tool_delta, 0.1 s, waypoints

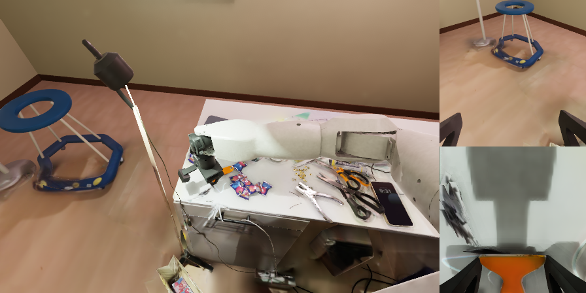R -35 678 459, 7 100 6, -50 -1 87, 59. L -348 610 40, -60 36 72, 77 2 63, 89. Base. Head -40 48. Camera 697, 0 74 67, 100 0 0

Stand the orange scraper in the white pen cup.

R505502500501500499494 B500500500
